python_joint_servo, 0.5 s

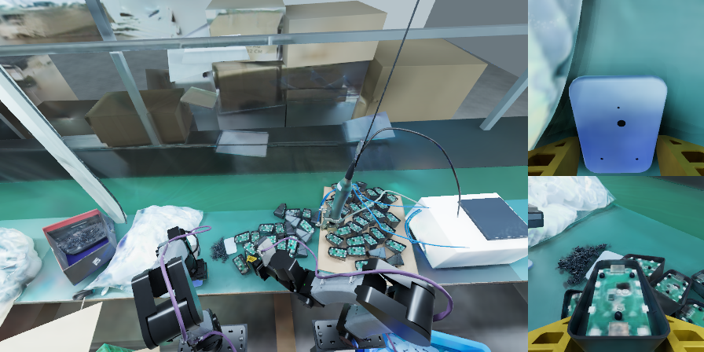R joints 55 81 18 39 11 7, 231 70 99, 67 64 -38, 68 -73 -4, 38. L joints 24 84 39 -46 0 14, 189 294 12, -1 0 -100, 16 -99 0, 45. Camera -100 35 852, 68 -1 -73, -4 -100 -2
right.servo_j([0.965, 1.406, 0.322, 0.680, 0.184, 0.119])
right.gripper.move(0.038)
left.servo_j([0.411, 1.475, 0.689, -0.796, -0.005, 0.248])
left.gripper.move(0.045)

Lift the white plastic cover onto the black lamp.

right.gripper.move(0.025)
left.servo_j([0.185, 1.471, 1.211, -1.463, 0.042, -0.227])
left.gripper.move(0.033)
